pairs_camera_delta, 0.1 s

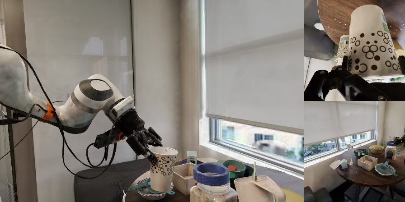R 28 173 631, 67 70 -26, 41 -4 91, 81. Camera 412, -2 -100 -7

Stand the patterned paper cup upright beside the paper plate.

position x=-2 y=+40 z=-1 rotation rx=+0.8 ry=-0.3 rz=-2.4 grip=+1
